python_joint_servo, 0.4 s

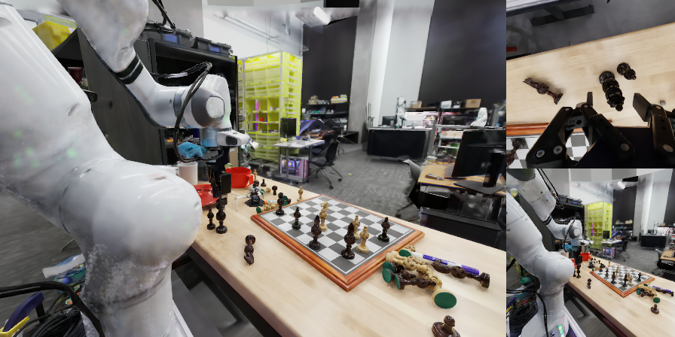R joints 16 -32 21 -160 14 131 39, 284 211 112, 0 0 -100, 22 98 0, 58. Camera -33 -309 361, 64 73 -25, 75 -66 -1
arm.servo_j([0.286, -0.558, 0.373, -2.787, 0.243, 2.281, 0.674])
arm.gripper.move(0.058)

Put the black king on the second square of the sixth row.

arm.servo_j([0.282, -0.492, 0.390, -2.799, 0.246, 2.358, 0.674])
